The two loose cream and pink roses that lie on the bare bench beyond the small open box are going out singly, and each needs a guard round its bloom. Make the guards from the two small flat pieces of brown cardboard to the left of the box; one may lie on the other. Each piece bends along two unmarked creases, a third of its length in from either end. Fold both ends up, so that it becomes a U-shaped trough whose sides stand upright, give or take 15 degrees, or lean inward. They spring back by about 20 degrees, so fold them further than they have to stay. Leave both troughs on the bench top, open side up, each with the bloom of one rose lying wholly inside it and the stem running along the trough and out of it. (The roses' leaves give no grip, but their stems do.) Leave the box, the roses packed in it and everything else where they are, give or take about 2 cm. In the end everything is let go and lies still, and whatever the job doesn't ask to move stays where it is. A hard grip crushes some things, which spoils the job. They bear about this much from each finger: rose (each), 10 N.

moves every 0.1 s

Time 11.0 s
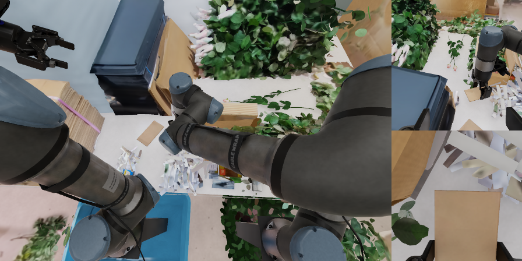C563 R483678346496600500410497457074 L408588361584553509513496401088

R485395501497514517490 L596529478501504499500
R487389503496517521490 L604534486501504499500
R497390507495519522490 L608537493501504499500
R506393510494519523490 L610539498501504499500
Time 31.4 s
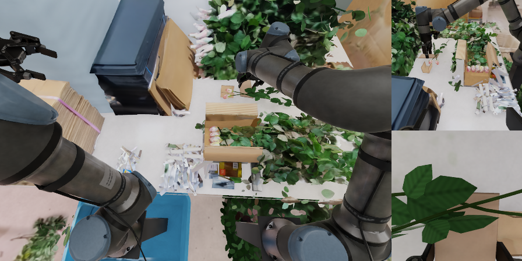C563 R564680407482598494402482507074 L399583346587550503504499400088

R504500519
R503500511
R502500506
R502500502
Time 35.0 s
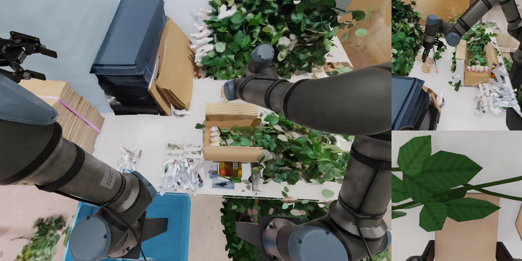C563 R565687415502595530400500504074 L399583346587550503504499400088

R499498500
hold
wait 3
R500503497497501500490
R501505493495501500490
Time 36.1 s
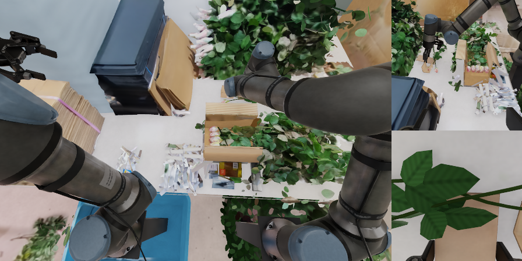C563 R565688411501598521400500505074 L399583346587550503504499400088

R503507490481501504490
R502504494480500505490
R501501498481500505490
R501500500483500505490
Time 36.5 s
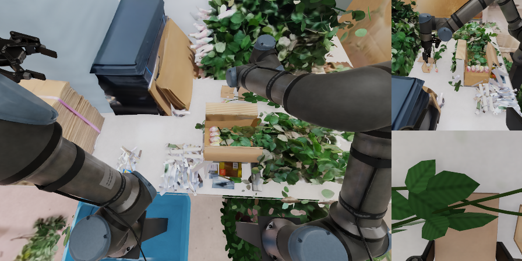C563 R565689410497600506400497506074 L399583346587550503504499400088

R499500503489500503490
R498501506494500502490
R499503506502500499490
R500504505508500497490
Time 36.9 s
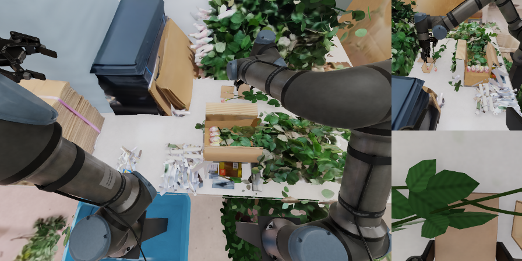C563 R564689411495600500400495506074 L399583346587550503504499400088

R501504503513500496490
R501504501516500495490
R501499504517500495490
R501496506518500496490
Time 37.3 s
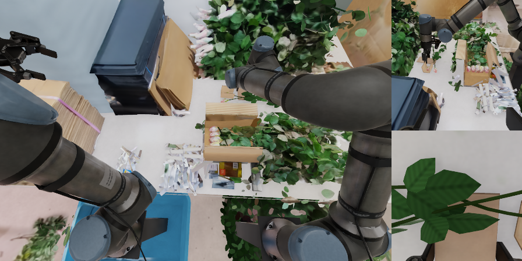C563 R564690411499599512400498505074 L399583346587550503504499400088

R502491510518499497490
R502487513518498498490
R502486514517498498490
R502486514516497498490
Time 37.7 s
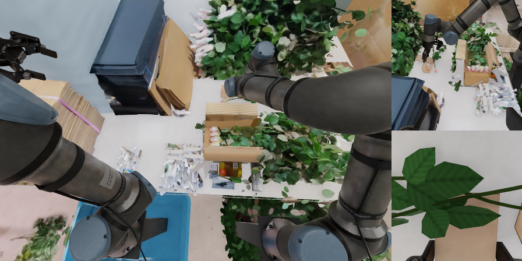C563 R565688413500597525400499504074 L399583346587550503504499400088

R501490510512498499490
R501494506507499499490
R501497503504499500490
hold
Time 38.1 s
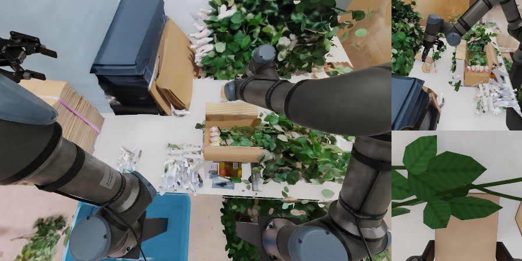C563 R565685416501594534400500502074 L399583346587550503504499400088

hold
hold
hold
hold
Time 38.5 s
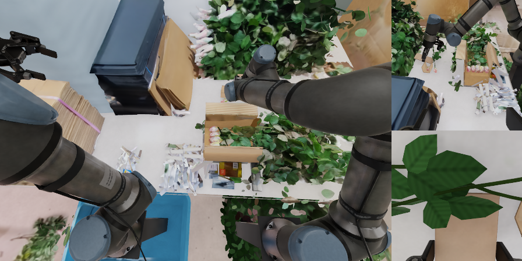C563 R565685416501594534400500502074 L399583346587550503504499400088

R503498500
R505496501
R505485500
R504475500
R498460495499499501490 L503502500
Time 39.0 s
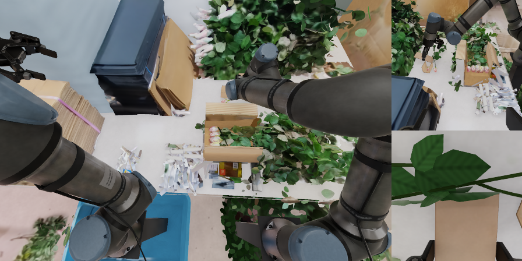C563 R566683416501594534400500502074 L399583346587550503504499400088

R492448490498499503490 L507503501
R477430474494497507490 L530512504
R463416460491496512490 L553519508
R450410448489495514490 L578528511
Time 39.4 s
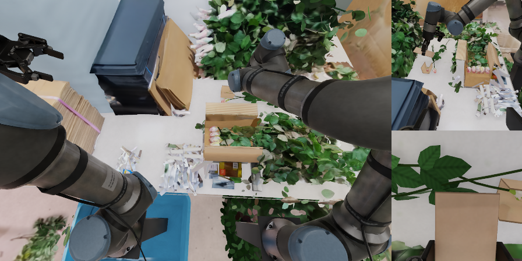C563 R562668411495595531400495500074 L405585347587550503504499400088

R442409441488495516490 L596535513
R435413436488495517490 L605539514
R431417434488495517490 L609540514
R426422432488495517490 L610541514
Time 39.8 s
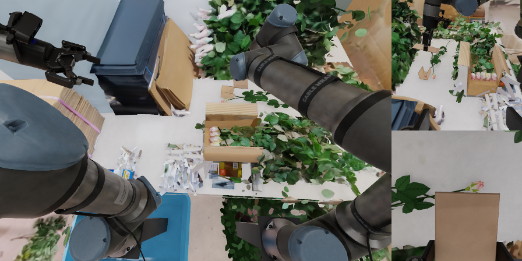C563 R547647397481596521402481497074 L429594350586550503504499400088

R423427431488495517490 L609540514
R418435429488495517490 L609540513
R415443427488495517490 L609540513
R412453426488495517490 L607539513
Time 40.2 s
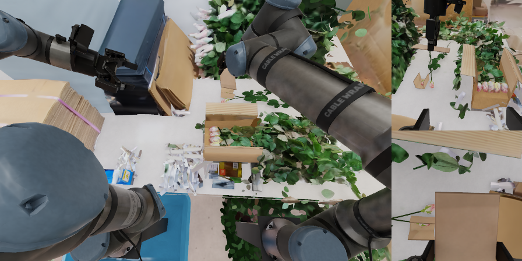C563 R528630380466593511406467495074 L455604354586550503504499400088

R409462425488495517490 L605538512
R418471432489496515490 L590532510
R426476439490496513490 L577526508
R445483454493497509490 L554518505
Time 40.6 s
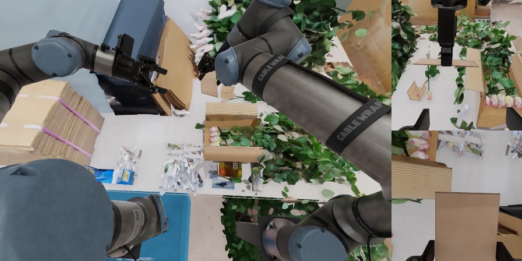C563 R507622364454589501411454496074 L477612356586550503504499400088

R460488466495498507490 L536512503
R477493480497499504490 L520507502
R488497490 L509503501
R495499496 L503501500
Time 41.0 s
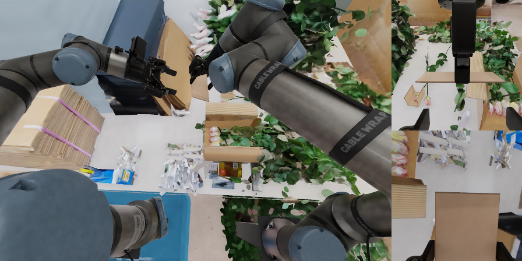C563 R500620359450587498413450496074 L483614357586550503504499400088

R498500499
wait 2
L511505501
L522509503
L538516505
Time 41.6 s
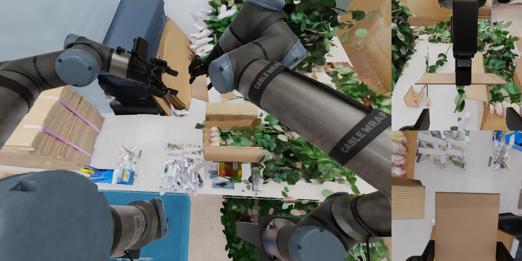C563 R500620358450586498414450496074 L485615357586550503504499400088

L550521507
L550516507
L547508506
L537494504
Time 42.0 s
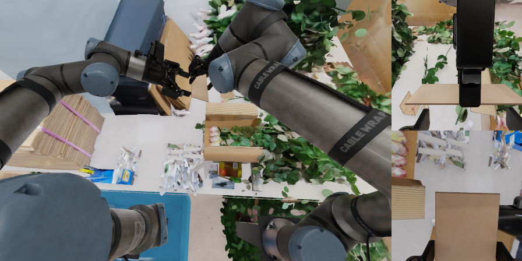C563 R500620358450587498414450496074 L497619359586550503504499400088

L528482502
L519477501500500499460
L512474501500500499460
L507476501501500499460
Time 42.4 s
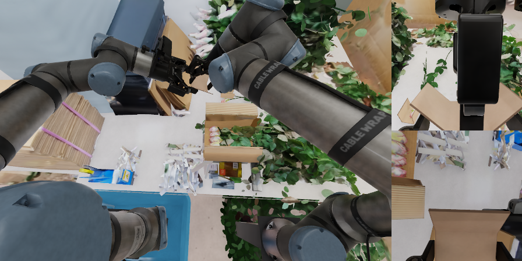C563 R500620359450587498414450496074 L502615359587550503504499400082

L503478500
L501485500501500500460
L501490500500500500469
L501494500500500500482
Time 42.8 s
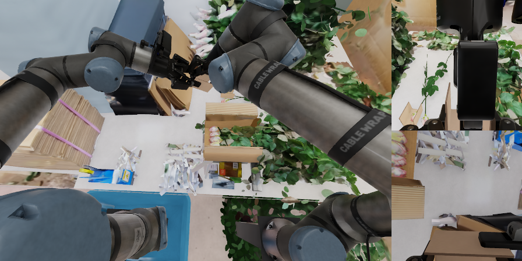C563 R500620358450587498414450496074 L502611359587550503504499400044

L501496500500500500483
L501497500500500500491
L500497500501500500494
L490494500501500500540
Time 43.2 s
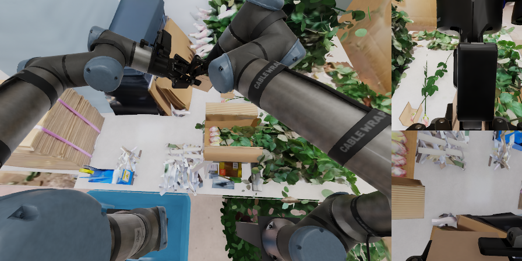C563 R500620358450587498414450496074 L502611359587550503504498400037

L480490499501500500540
L460482498501500500540
R503502500 L442476498501500500540
L444478497500500500540
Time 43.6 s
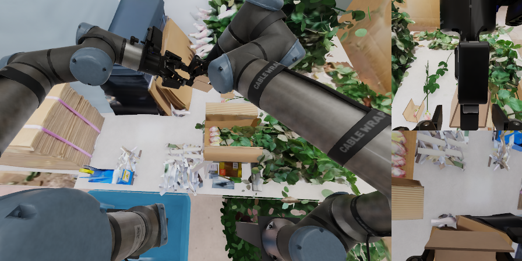C563 R500620358450586498414450496074 L494608359587550503504499400068

L451480497500500500527
L469487498500500500513
L484493499500500500512
L493496500
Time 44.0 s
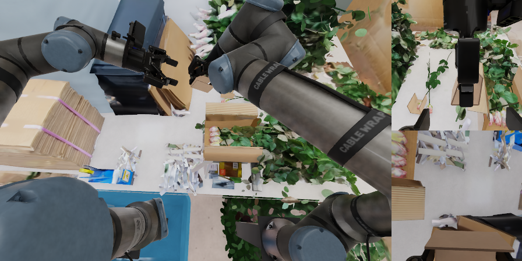C563 R500620358450587498413450496074 L485604358587550503504499400088

L498498500
hold
hold
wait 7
R500501503500500499490 L484495498
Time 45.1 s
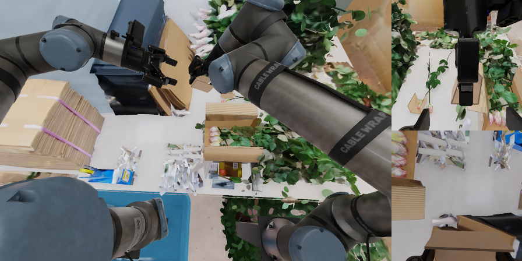C563 R500620358450587498414450496074 L485604358587550503504499400088

R502502506500500498490 L468489496
R511511530500500491490 L445481492
R521521553500500484490 L427475490
R530536573501501477490 L417471488
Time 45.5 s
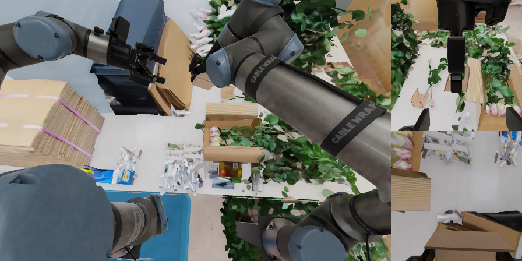C563 R502622364455589498411455496074 L474600357586550503504499400088

R536548585501501472490 L412469487
R534565577501501469490 L412469487
R530579566501501468490 L412469487
R522594545501501471490 L421473488
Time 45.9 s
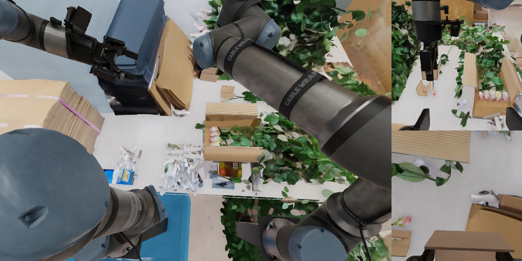C563 R510636382478598499403478497074 L452593355586550503504499400088

R515605528501501473490 L430476489
R508608515501500479490 L447482491
R505608508501500483490 L461487494
R503599503500500489490 L477492496
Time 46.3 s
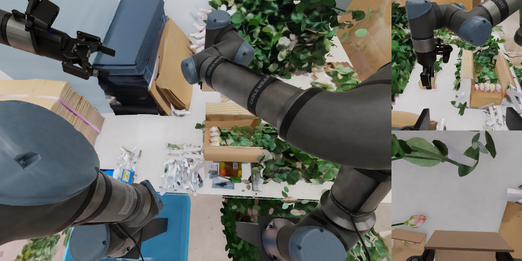C563 R513660388497600500400497497074 L438588353586550503504499400088

R502591500500500494490 L489497498
R501567499 L496499499
R501546498
R500526498
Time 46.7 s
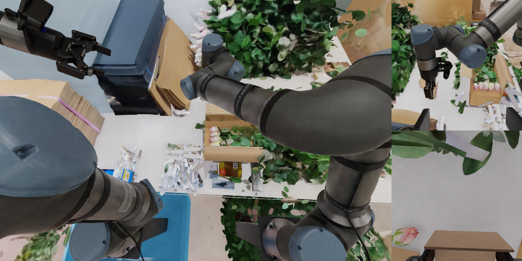C563 R513677388500600501400500497074 L436587352587550503504499400088

R500513499
R500506499
R500503499
R500503499
R500502499
R500502499
R501502499
R501502499
R501502499
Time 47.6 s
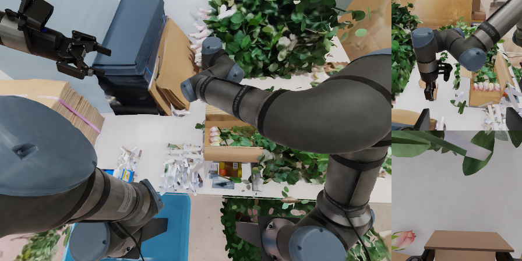C563 R513679388500600500400500497074 L436587352587550503504499400088

hold
hold
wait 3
R500510501
R500521501
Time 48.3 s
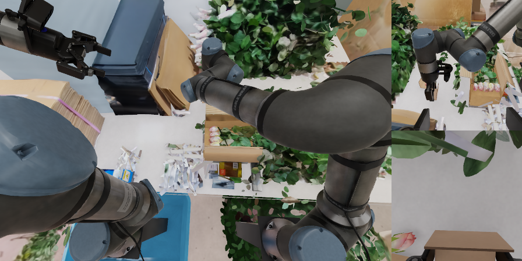C563 R513681388501600500400501497074 L437587352587550503504499400088

R500531501
R500539501
R500532501
R500523501
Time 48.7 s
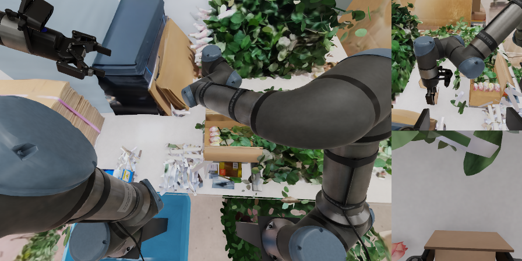C563 R513687388501600500400501497074 L437587352587550503504499400088

R500513501500500500514
R500506501500500500514
R500501501500500500514
R501498500500500500514
